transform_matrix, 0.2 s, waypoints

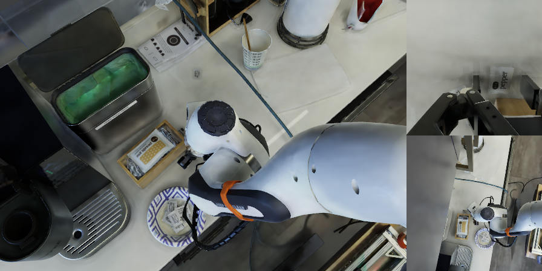R 572 85 13, 20 5 -98, -24 97 0, 52. Camera 335 209 837, 30 -20 -93, -59 -80 -2
matrix: -0.950 -0.243 0.196 0.572 -0.237 0.970 0.052 0.085 -0.203 0.003 -0.979 0.013; gripper: 0.052

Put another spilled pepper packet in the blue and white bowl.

matrix: -0.950 -0.243 0.196 0.572 -0.238 0.970 0.051 0.085 -0.202 0.002 -0.979 0.013; gripper: 0.012
